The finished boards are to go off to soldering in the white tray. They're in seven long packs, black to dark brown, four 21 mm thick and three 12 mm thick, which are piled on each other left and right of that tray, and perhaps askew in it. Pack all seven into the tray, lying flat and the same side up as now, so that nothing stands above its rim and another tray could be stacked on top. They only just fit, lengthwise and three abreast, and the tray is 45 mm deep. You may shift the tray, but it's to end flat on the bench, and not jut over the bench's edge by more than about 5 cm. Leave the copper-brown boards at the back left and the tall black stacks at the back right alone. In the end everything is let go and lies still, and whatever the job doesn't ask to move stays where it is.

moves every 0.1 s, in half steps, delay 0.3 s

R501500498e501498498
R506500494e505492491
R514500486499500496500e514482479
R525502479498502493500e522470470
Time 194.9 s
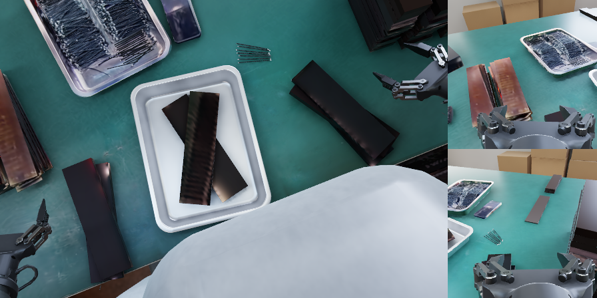C580 R586712336443556560572499569090e601695207 L404712262489559580599505510089e457670127

R527498472499500491500e527458461
R532498465498500489500e533448455
R537496462498500489500e537434450
R536492458498498489500e541422447
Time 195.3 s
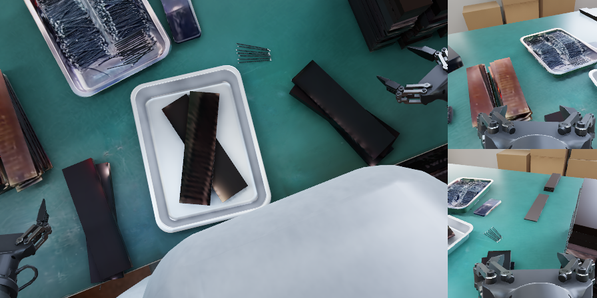C580 R588712334445558560572498569090e604691203 L404712262489559580599505510089e457670127

R539488457497498486500e543410445
R535484455497498486500e544398448
R531480456497498486500e544384450
R528478457495496485500e543372456
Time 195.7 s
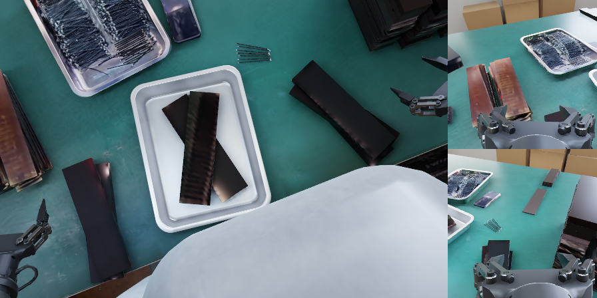C580 R595710327448561560572493569090e611678193 L404712262489559580599505510089e457670127

R522474461492496487500e541364468
R517472466491496488500e538356478
R506472470493496489500e532348488
R501474473493496491500e526342499
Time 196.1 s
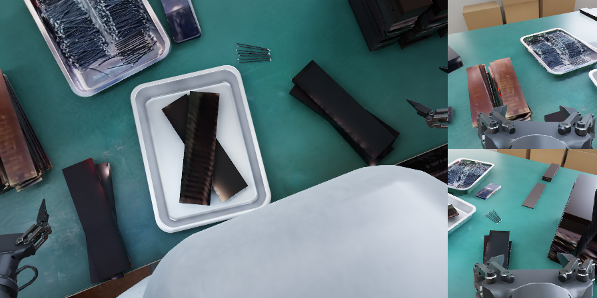C580 R600705320452566558570488570090e618656184 L404712262489559580599505510089e457670127

R494478476490496492500e521340514
R490482481488496493500e514342531
R480486484487498495500e510344544
R478492490486500497500e501348556
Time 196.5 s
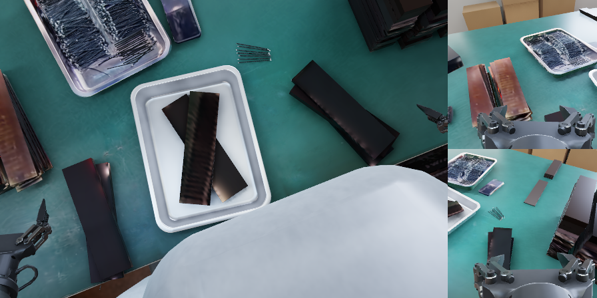C580 R601698316455570556569487572090e624628183 L404712262489559580599505510089e457670127

R474500489485502499500e496356569
R476508491485504499500e490366579
R474516489484504498500e485378588
R476522489483506500500e482390596
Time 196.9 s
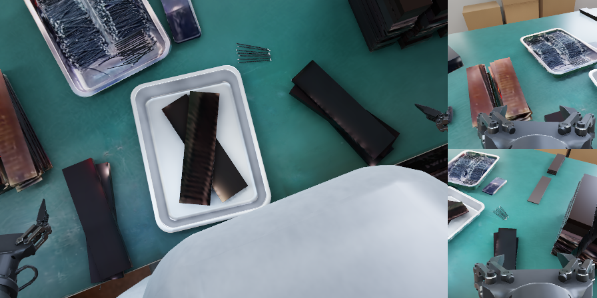C580 R597694315456573552569491572090e626599191 L404712262489559580599505510089e457670127

R478526490483508500500e479404601
R483534488481510500500e476416602
R485536484481512500500e476430602
R490540481482514498500e475440599
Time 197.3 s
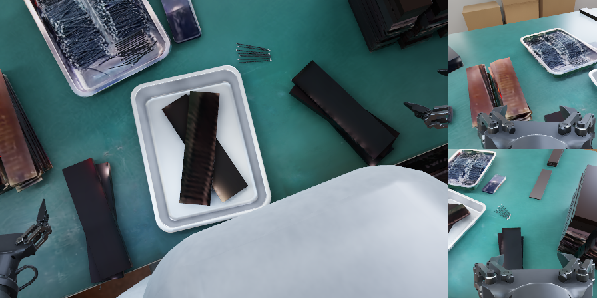C580 R593695315458577548573498568090e623576207 L404712262489559580599505510089e457670127

R492540480484512498500e474452595
R495540479484512498500e476464589
R500538477484512496500e477472581
R500534477487510495500e479478571
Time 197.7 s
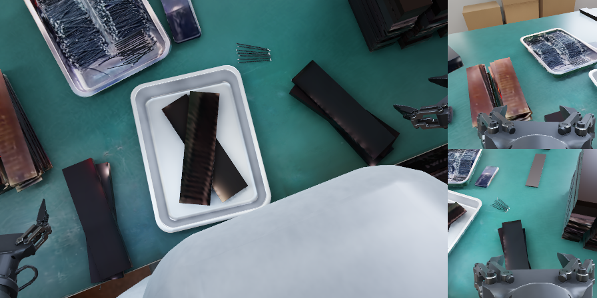C580 R591701313463582544580504560090e618563226 L404712262489559580599505510089e457670127

R503530480489510496500e482486562
R502526482490508498500e486492550
R501518485494506500500e491496537
R499512491e494498521
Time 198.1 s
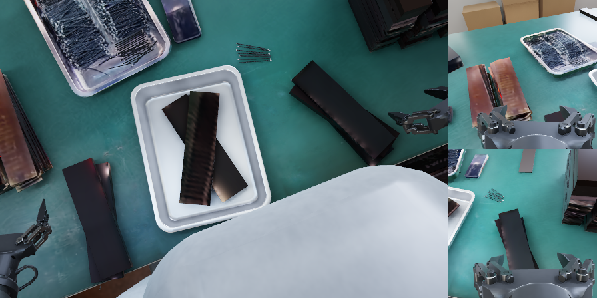C580 R592708310468586540585507552090e614557241 L404712262489559580599505510089e457670127

R498506495e497498509
R499502497
hold
hold
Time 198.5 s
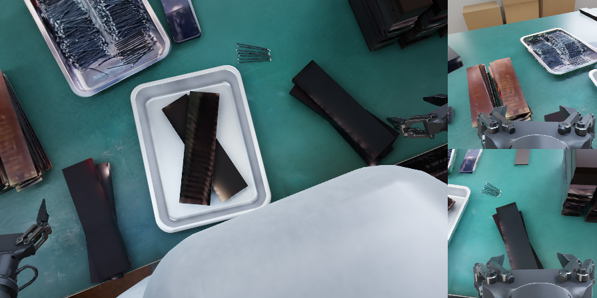C580 R592711308470588538587509549090e613556247 L404712262489559580599505510089e457670127

hold
R497504503499500497500e499500508
R495514513498500495500e501504526
R488526528495498492500e508512548
R478538537493498489500e514522569
R467548543491498488500e517534583
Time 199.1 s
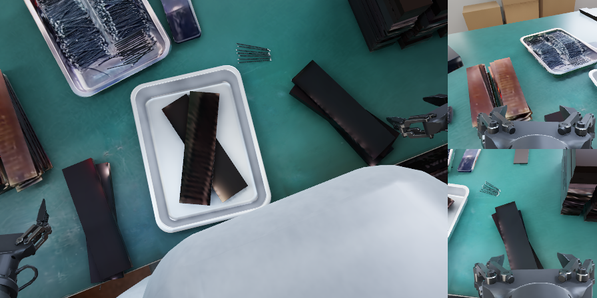C580 R592711309471588538587508548090e613557249 L404712262489559580599505510089e457670127

R453556536489498490500e519544590
R444558533491498490500e520554592
R434558523490500492500e522562587
R434556512489500494500e521566578
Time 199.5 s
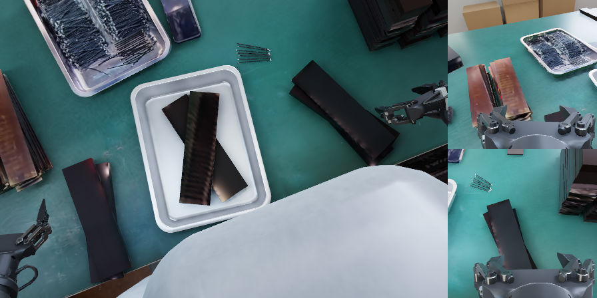C580 R589719316479592533588503547090e615561262 L404712262489559580599505510089e457670127

R437548505489500496500e521564565
R446538497491502497500e518558551
R456526497494502498500e515546535
R472516496e510530520
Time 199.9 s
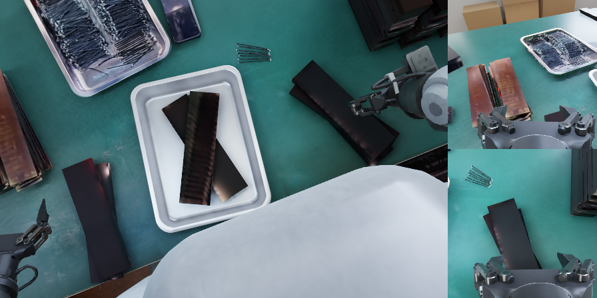C580 R578730320486595527589500546090e619572277 L404712262489559580599505510089e457670127

R488508498e504512508
hold
hold
hold
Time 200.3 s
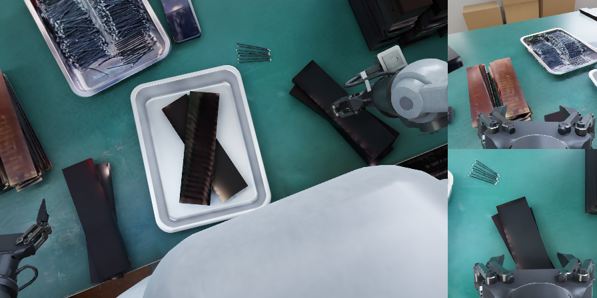C580 R571734320488596523589500545090e621580284 L404712262489559580599505510089e457670127

hold
L517508506492502499500
L533514514482504498500
L556516527475506498500
L569520533468508499500e224330515
L593540525458512498500e176304590
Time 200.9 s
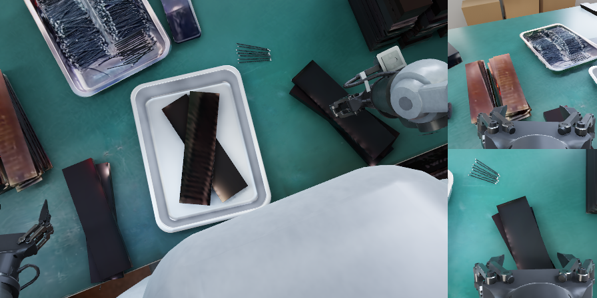C580 R571734320488597523589500545090e621580284 L405714262490563577599504510089e451668127

L608548526453514496500e201352669
L620552528453514496500e225358762
L621548531453514500500e265288881
L611546527456512503500e354282923
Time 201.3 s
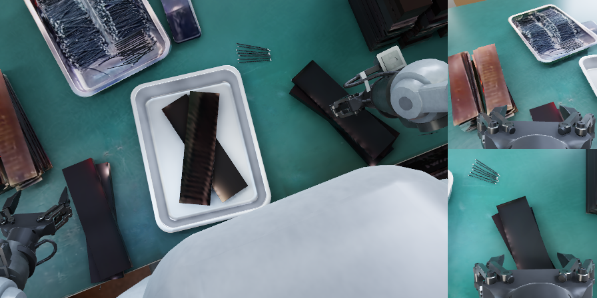C580 R571734320488596523589500545090e621580284 L416716269493575566600503507089e413647136

L604550525459508507500e444332909
L610550531466506507500e511406859
L619540543475508504500e550476786
L613530547485508499500
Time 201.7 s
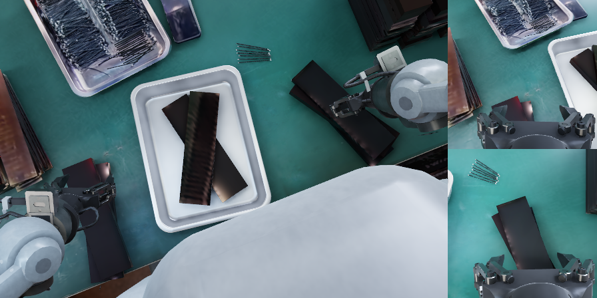C580 R571734320488596523589500545090e621580284 L436723276500588547600500500089e377621187

L598526546492504499500
L598526546492504499500
L599526544490504498500
L596524547492502499500
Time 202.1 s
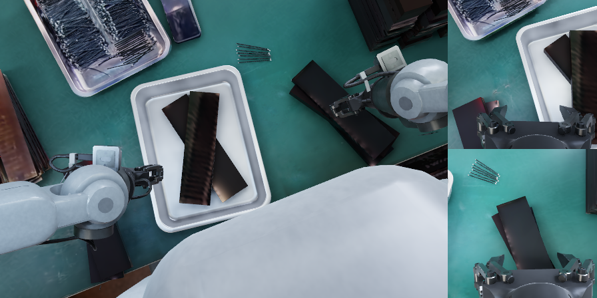C580 R571734320488596523589500545090e621580284 L458731283500595532600501496089e384613240

L594522547492502499500
L576518538494502500500
L559516532496502499500e541544538
L530510517e516536514
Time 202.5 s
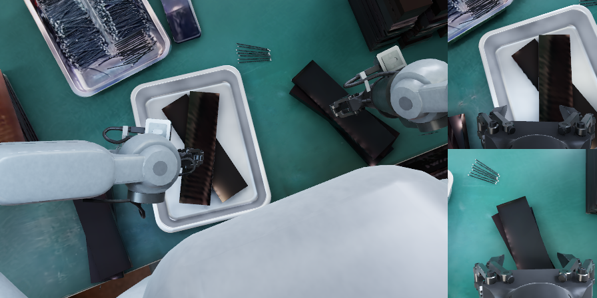C580 R571734320488596523589500545090e621580284 L478736291502597525600500493089e398619262

L512504509
L501498504
hold
hold
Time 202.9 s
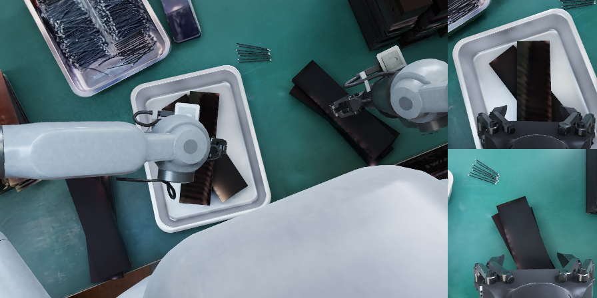C580 R571734320488596523589500545090e621580284 L488739296503598522600499492089e406625270

hold
L502520501
L504536501
L503532497
L500526500
L502528501
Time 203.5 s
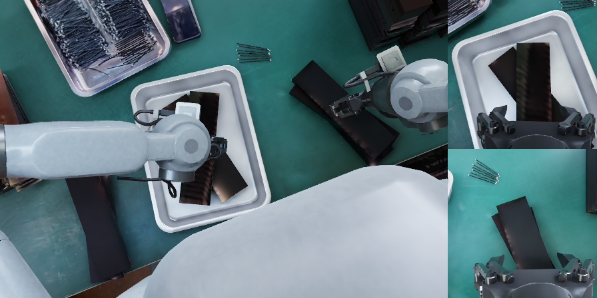C580 R571734320488596523589500545090e621580284 L488740296503597523600499492089e406627270

L501530498
L501524498
L500518500
L500512500
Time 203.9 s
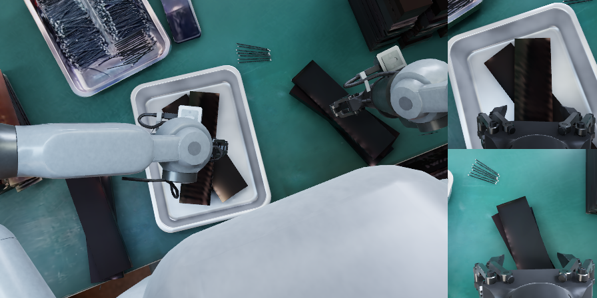C580 R571734320488596523589500545090e621580284 L489746296503597522600499492089e408630271

L500510500
L500512500
L501514498
L501514498
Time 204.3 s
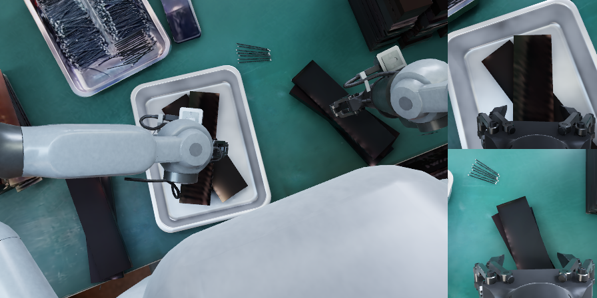C580 R571734320488596523589500545090e621580284 L489749296503597522600499492089e408632271

L501512498
L501508498
L501504498e506494506
Le506494506
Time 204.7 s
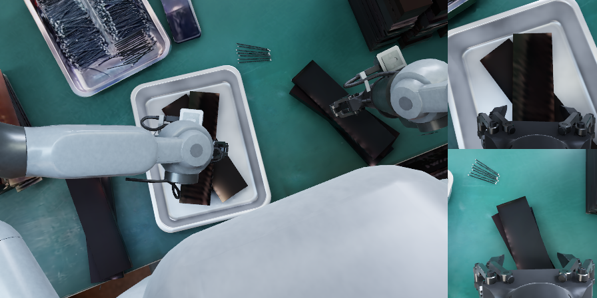C580 R571734320488596523589500545090e621580284 L489751296503597522600499492089e409633271

hold
hold
hold
L498506499
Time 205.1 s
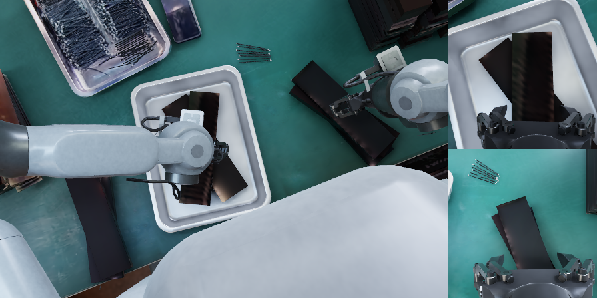C580 R571734320488596523589500545090e621580284 L489752296503597522600499492089e410633272

L500512500
R484500496 L500510500499500502490
R471502492 L500504500500500500490
R454504481497498501500 L500500500500500500471
R449506477 L500500500500500500476
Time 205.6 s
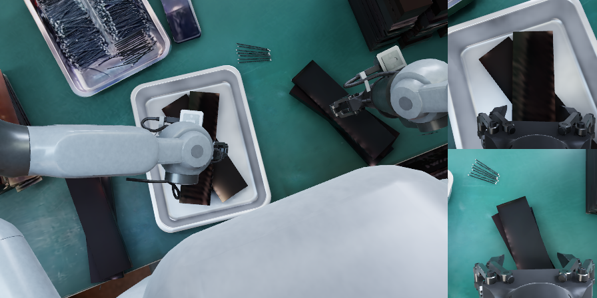C580 R571734320488596524589500545090e621581284 L489753296502598522600499492088e410633272

R438506478497496503500 L500500500500500500484
R433506474497496503500 L500500500500500500487
R425508471 L500482500500500500487
R419508466497496503500 L500462500500500500487
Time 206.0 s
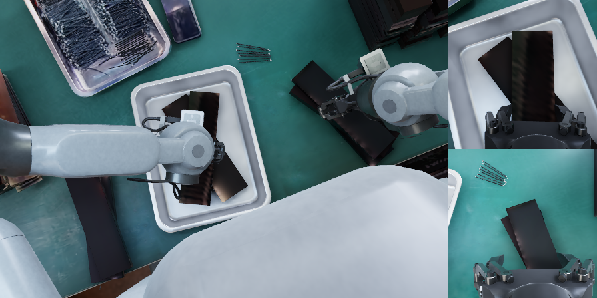C580 R564735319489597524589499545090e623587287 L489753296502598522600499492072e410634272

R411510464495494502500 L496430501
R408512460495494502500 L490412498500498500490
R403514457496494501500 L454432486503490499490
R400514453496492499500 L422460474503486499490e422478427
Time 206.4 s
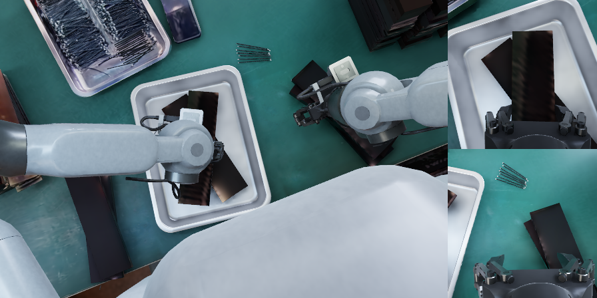C580 R550736315488596524588499547090e624599294 L488748296502598521600500493072e408631271

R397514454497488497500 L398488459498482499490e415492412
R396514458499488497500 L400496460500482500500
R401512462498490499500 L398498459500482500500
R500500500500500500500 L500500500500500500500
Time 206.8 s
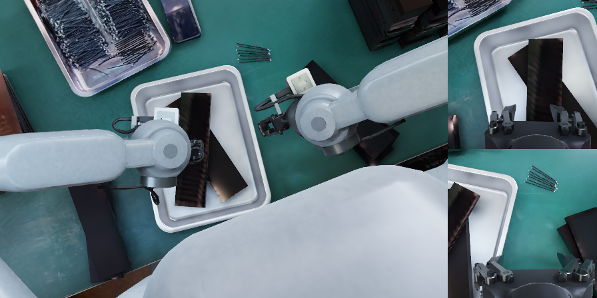C580 R531737309487597522588501548090e607604311 L476737293500598522600500501059e398624262

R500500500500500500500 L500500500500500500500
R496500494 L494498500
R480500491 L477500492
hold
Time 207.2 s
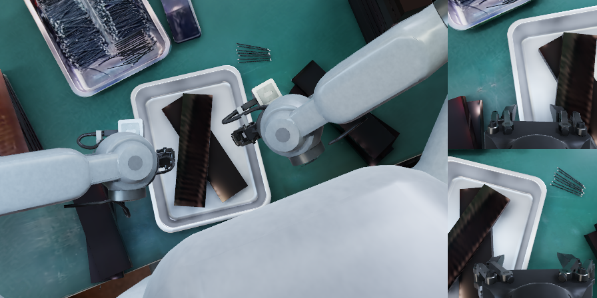C580 R521738306487597522587500550090e591605320 L465737289498598522600500508058e389622251

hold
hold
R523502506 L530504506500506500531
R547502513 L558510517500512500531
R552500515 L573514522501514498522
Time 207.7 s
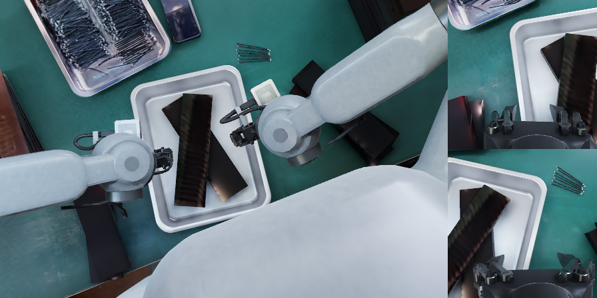C580 R519738306487597522587501550090e591605320 L463737288498597522600500509058e389622251

R542498513 L568514524501512498506
R535496510 L565514521500510500500
R525496507 L547510517500508500500
R512498502 L532520512
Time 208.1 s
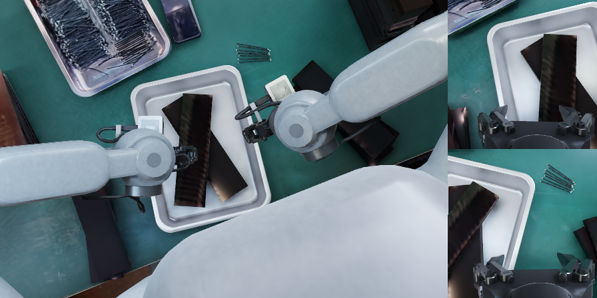C580 R527739308487597521586500551090e598604317 L474739291500597522600499501088e395624259

L520530509500504500500
L519532507
L511528504
L511522504500502500500
